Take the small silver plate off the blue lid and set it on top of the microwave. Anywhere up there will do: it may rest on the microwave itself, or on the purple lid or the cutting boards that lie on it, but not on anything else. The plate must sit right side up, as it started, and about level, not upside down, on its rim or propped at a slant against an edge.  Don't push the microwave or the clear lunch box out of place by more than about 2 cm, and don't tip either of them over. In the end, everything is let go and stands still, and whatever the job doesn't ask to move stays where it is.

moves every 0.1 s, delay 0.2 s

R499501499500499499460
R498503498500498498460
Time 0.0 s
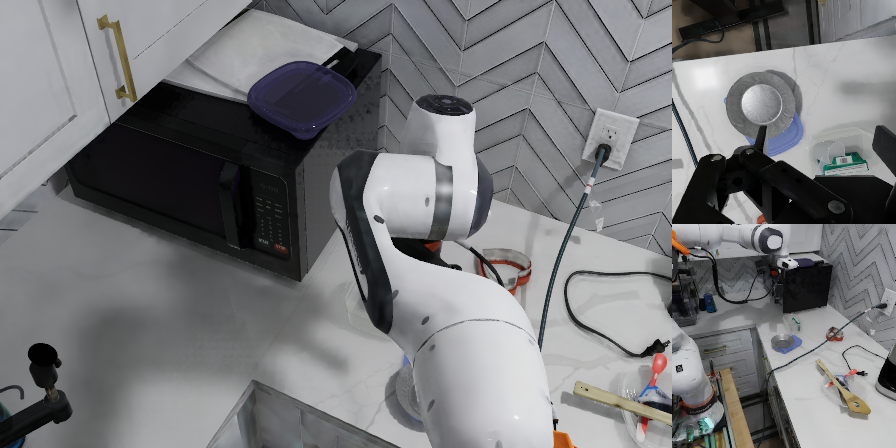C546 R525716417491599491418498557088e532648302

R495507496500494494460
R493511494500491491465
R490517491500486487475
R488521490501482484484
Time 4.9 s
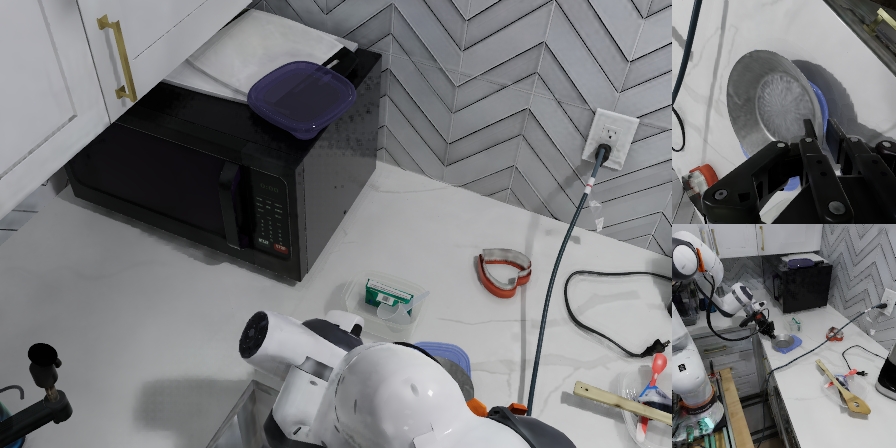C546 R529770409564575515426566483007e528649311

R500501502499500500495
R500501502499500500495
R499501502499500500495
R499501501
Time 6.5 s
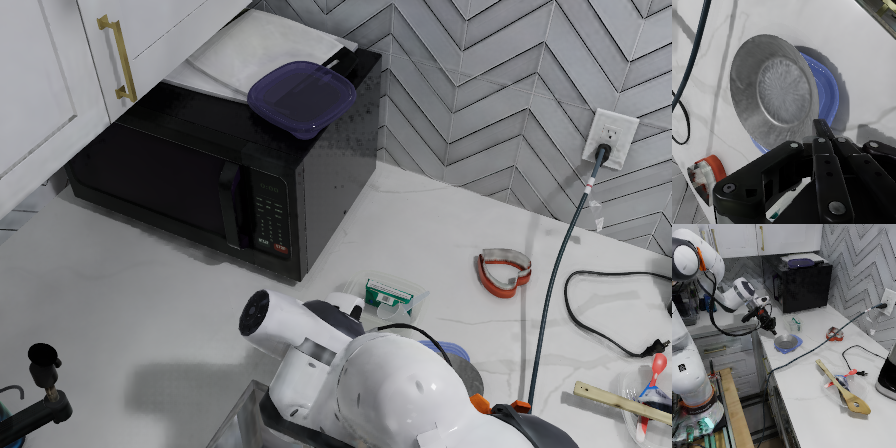C546 R527761414563576514426565483000e528649310

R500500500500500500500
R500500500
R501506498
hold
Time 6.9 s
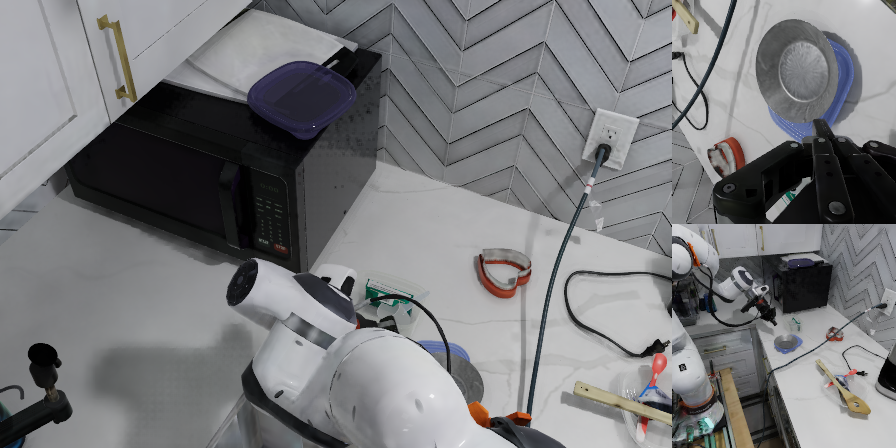C546 R525753416563576514426565482000e527649308

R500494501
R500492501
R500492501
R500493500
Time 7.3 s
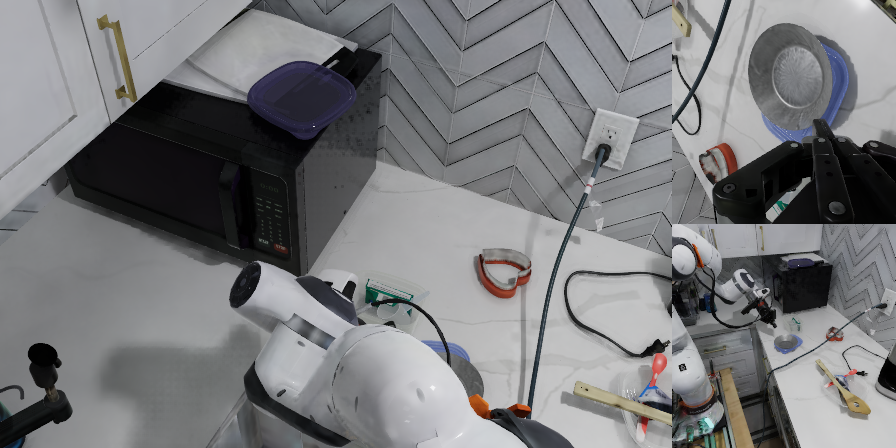C546 R525755416563576513426564482000e527649309

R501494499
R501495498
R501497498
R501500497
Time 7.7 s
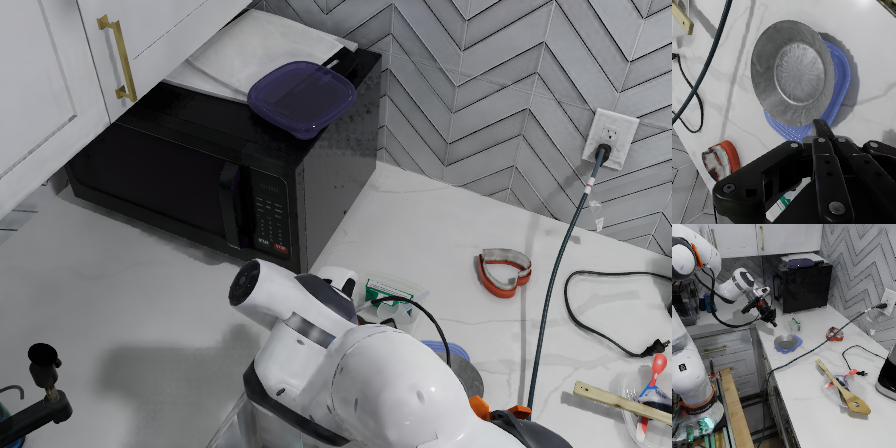C546 R525753417563576514426565482000e527649309

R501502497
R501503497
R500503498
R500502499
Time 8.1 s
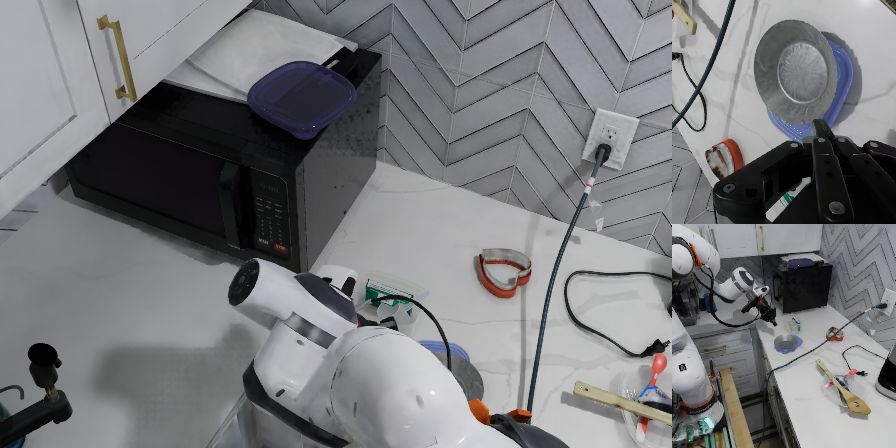C546 R526753417564576514426565483000e527649308

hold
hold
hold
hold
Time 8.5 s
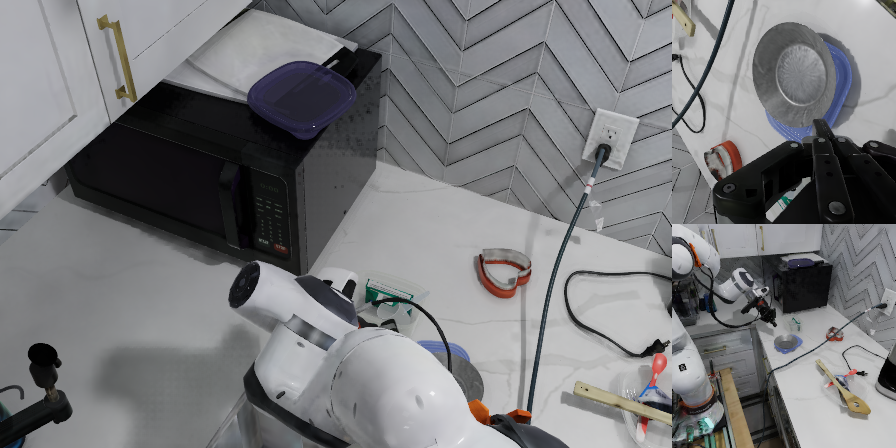C546 R526753416563576514426565483000e527649308

R500501499500500500540
R499503499500501500540
R499507497500502500536
R499511496500503500527
R501518495500504500518
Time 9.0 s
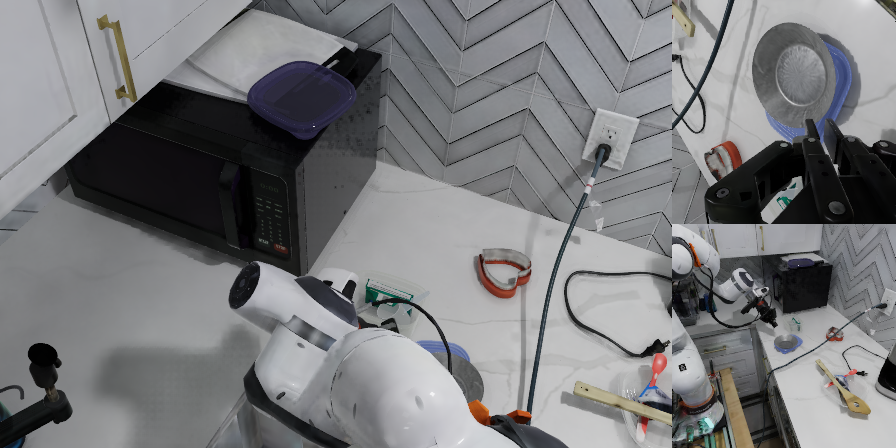C546 R526753416563576514426565484022e527649308

R503524495500505500509
R507530497499507500500
R511534499499508500500
R514533502499508500500
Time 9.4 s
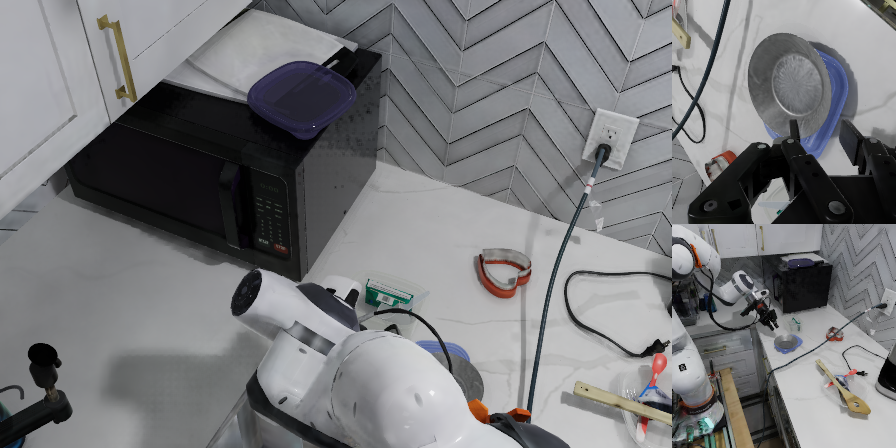C546 R527758413564576512425566488040e528649310

R516531504499508500500
R514526505499507500500
R511522505499506501500
R507516506499504501490
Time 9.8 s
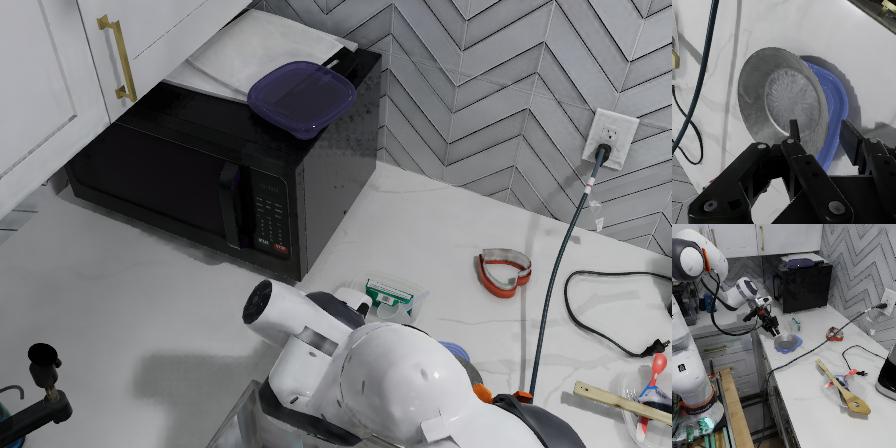C546 R531765413566575507425566493040e529650315

R504512506499503501490
R501508506499502500493
R500505506
R499504507499501500470
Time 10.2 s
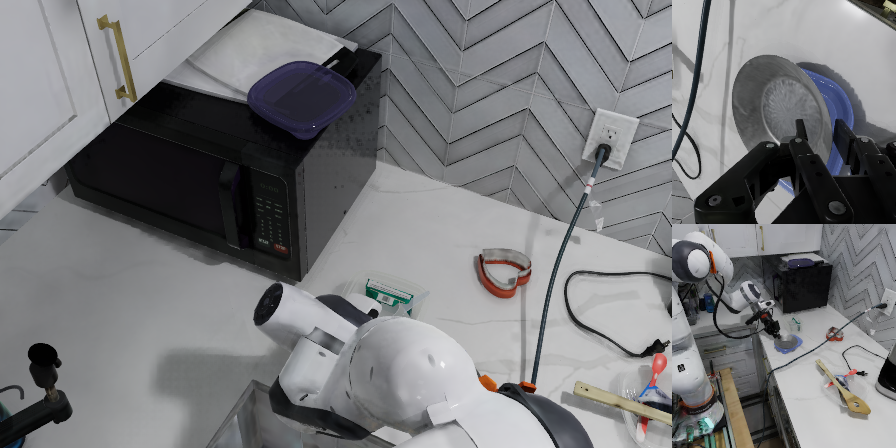C546 R534769412566575504425566496030e530651318

R499503507499501500470
R499503507499500500474
R499503506499500500484
R499503506499501501493
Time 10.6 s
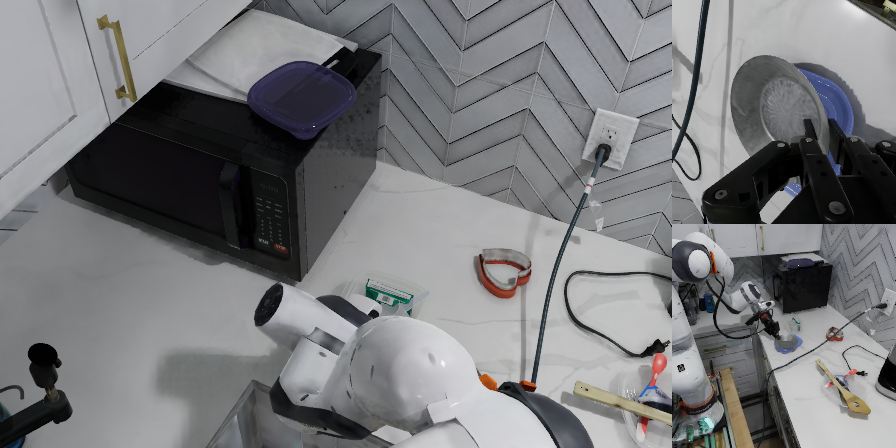C546 R534770412566575504425566497012e530651319

R499502504499501500495
R500501502499501500495
R500501499499500500495
R499501498
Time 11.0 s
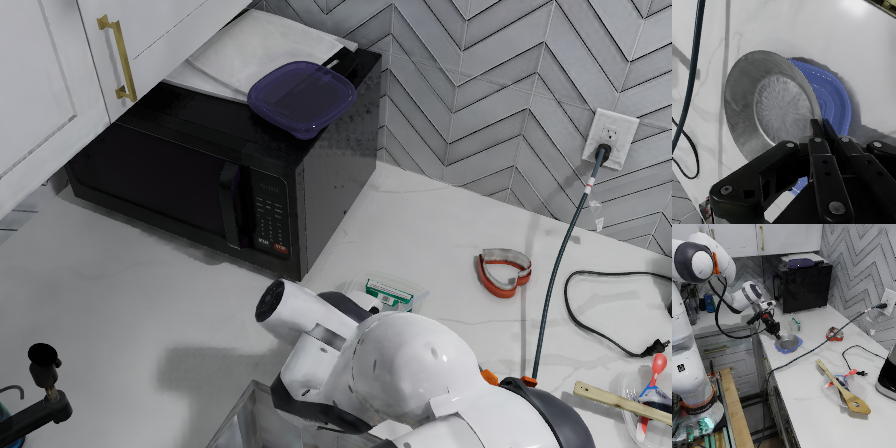C546 R534770414565576504424565497005e531651320

R499501498
R499501498
R499501498
R499501498
R499501498
R499501498
R499501498
R500501498
R500501498
R500501498
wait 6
R501497499
R501494499
R499485500
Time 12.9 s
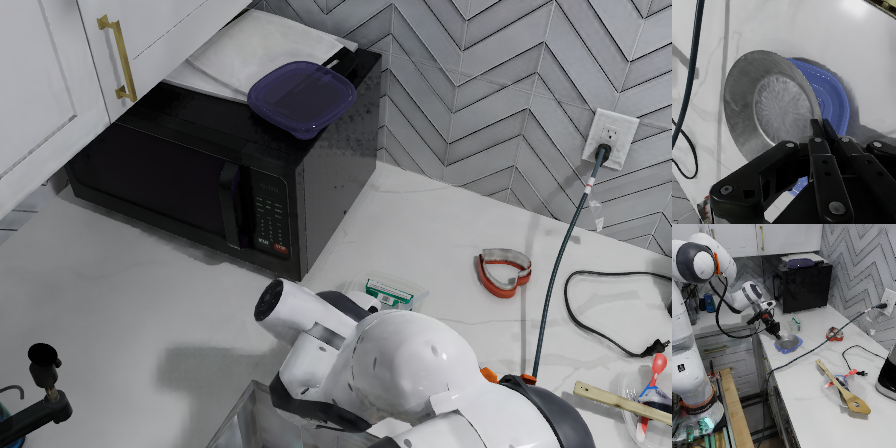C546 R534770414565576504425566496005e531652321

R497475501
R492461504
R487447508
R485436511
R485432511
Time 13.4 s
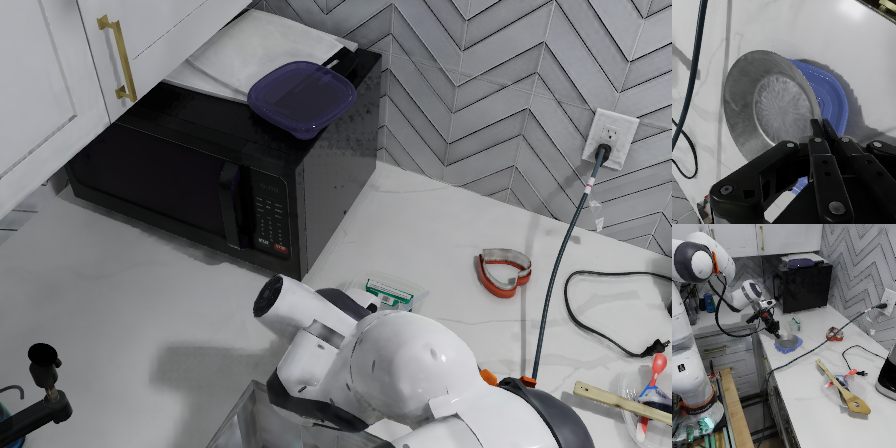C546 R533767414565576503424565496005e530651319

R488438508
R491446506
R494459503
R496468502
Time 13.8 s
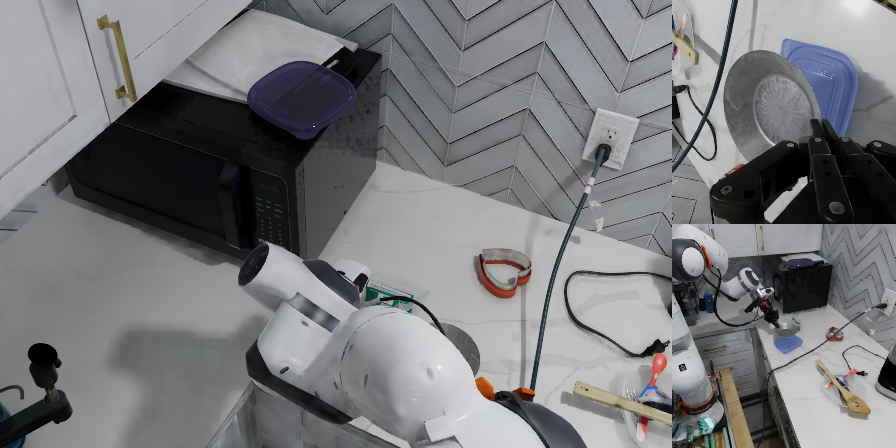C546 R529751417565576504424565496005e529650314

R497477501
R497481500
R498484500
R498484500
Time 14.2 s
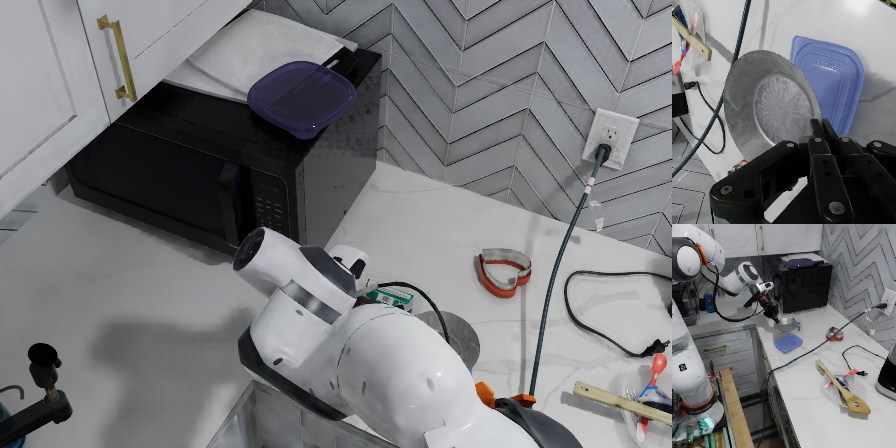C546 R528747418565576504424565496005e528650312

R498484500
R498484500
R498486500
R498491500
R500496500
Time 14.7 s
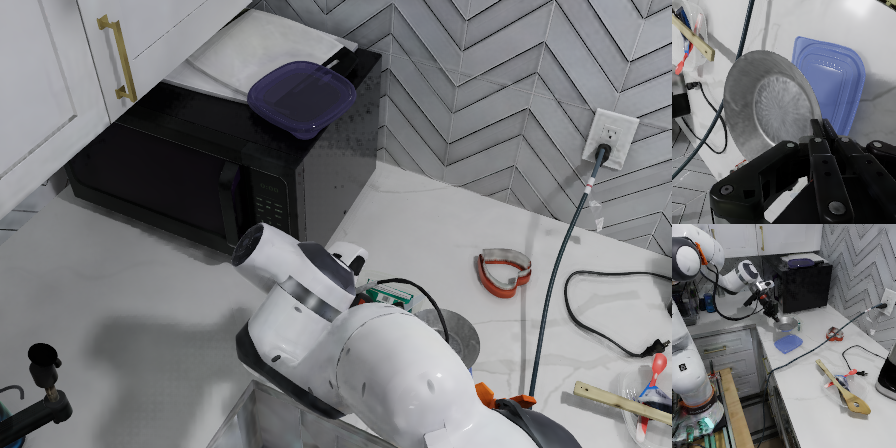C546 R528744418565576503424565496005e528649312

hold
R503502501
R502502501
R501502501
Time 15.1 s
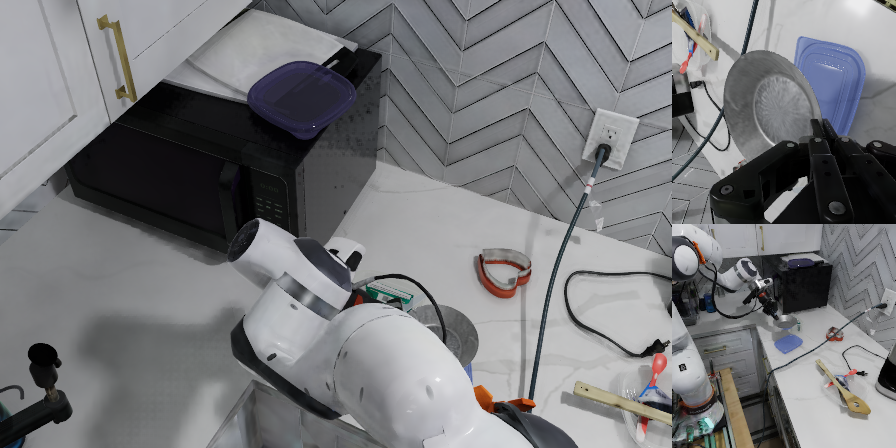C546 R527742418565576504425566496005e528649311

R499502501
R499502501
R499502501
R499502501
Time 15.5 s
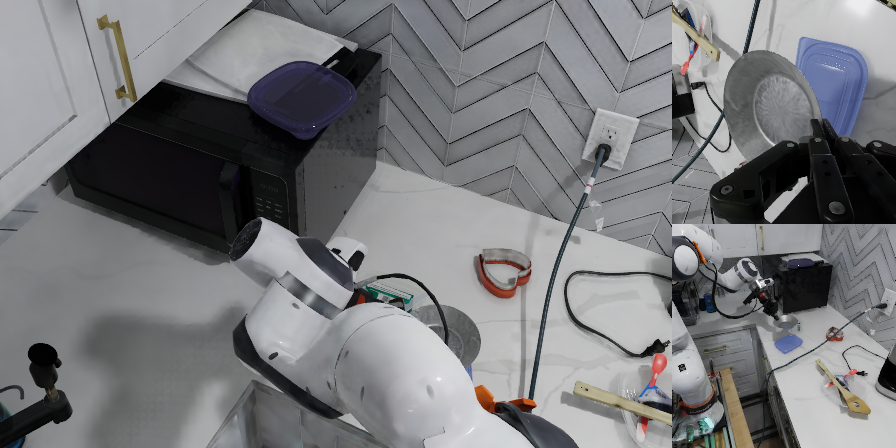C546 R528742418565576503425565496005e528649311

R500502501
R500502501
R499499503
R497496505500499500495
R494487512500496500495
R492480518500493500495
R488468525501488499495
R487459531501484499495
R484446538502476498495
R482436543503470498495
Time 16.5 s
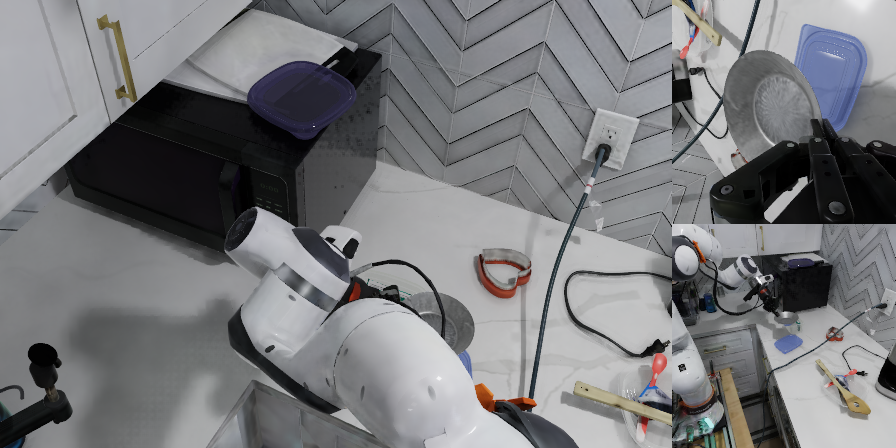C546 R525736423564576509424564489005e528649311

R481427546503463497495
R481423546504459497495
R483423546504457496495
R483426545504456497495
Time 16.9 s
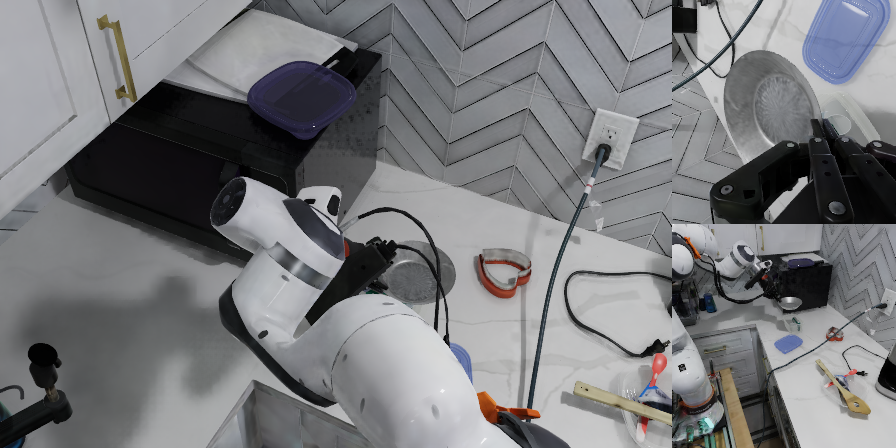C546 R518721434558577527430564468005e527649308

R480431545503456497495
R477435545502456498495
R473438550502456499495
R470440555502456499495
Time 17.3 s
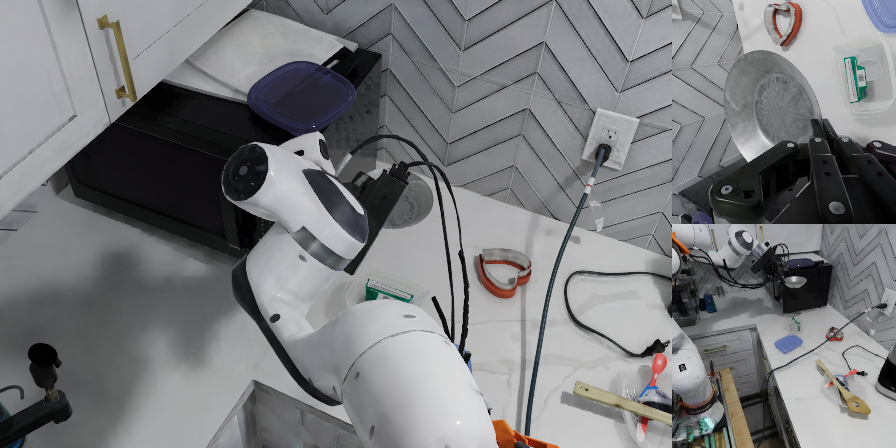C546 R512696450540574554456567441005e528648302

R466446564502458499495
R461453573502459499495
R458468581502464500495
R456480586502468500495
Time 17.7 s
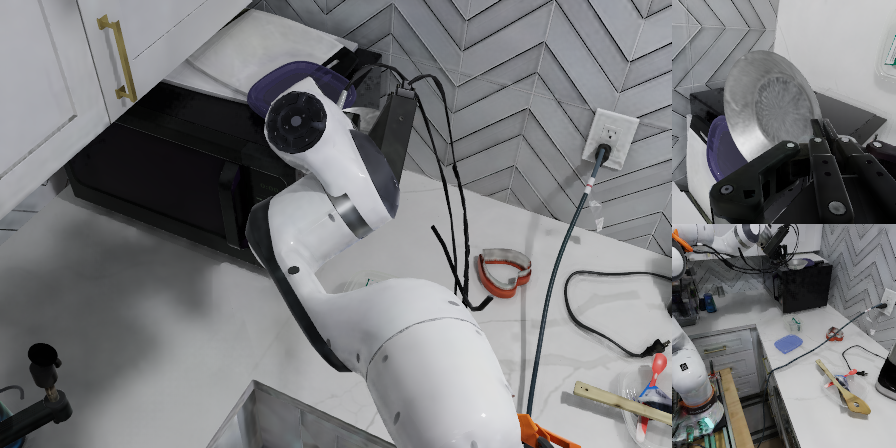C546 R506680462517573566482568429005e530649306

R459494583502478501495
R461503578502486501495
R465509565501493501495
R470510553501496500495
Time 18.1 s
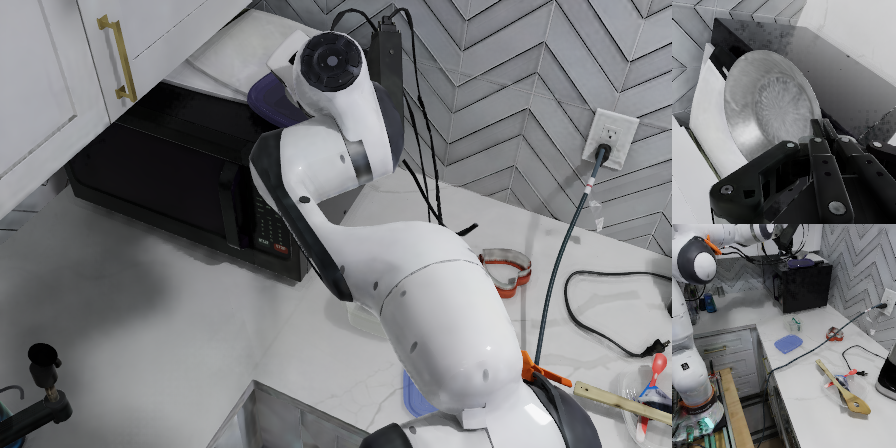C546 R496675482498572569504569428005e532653325

R478507539
R485504528
R491500518
R493498511
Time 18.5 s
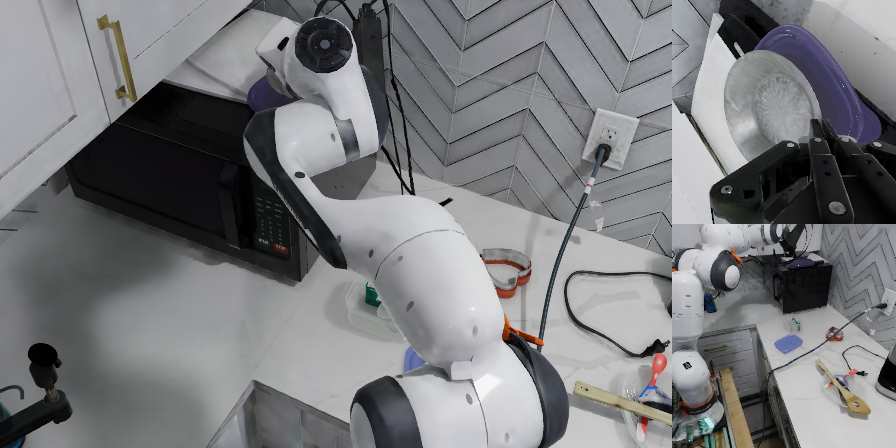C546 R489679497493572569506569428005e531662341

R494498506
R495499504
R495500503
R495501503
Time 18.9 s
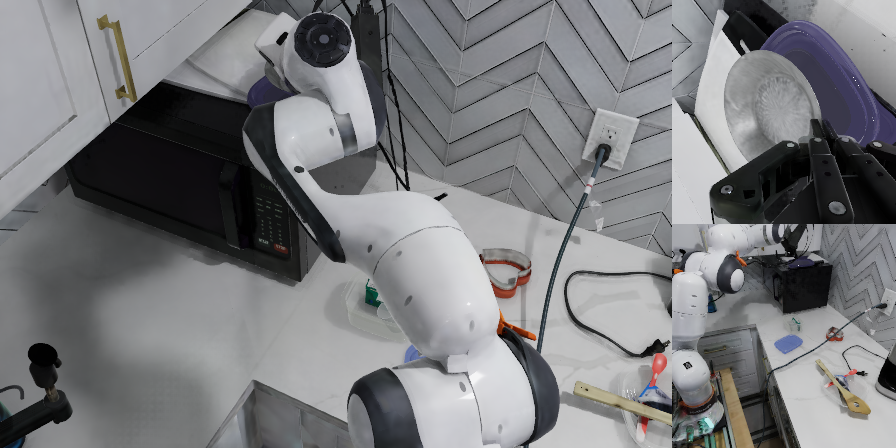C546 R488678499492572569505570428005e530664345

R495501503
R497501503
R500500502
R502500501
